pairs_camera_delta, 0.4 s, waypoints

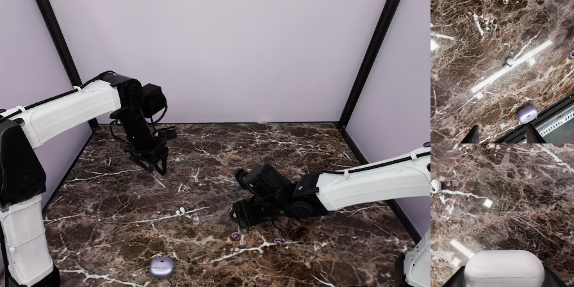R 78 196 686, -44 34 83, 85 -15 51, 69. L -163 73 664, 22 82 53, 85 10 -51, 45. Camera 651, -1 -77 -64

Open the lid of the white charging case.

R: position x=-80 y=-31 z=-11 rotation rx=+17.4 ry=-17.9 rz=+3.1 grip=-6 | L: position x=+0 y=+0 z=+0 grip=-1
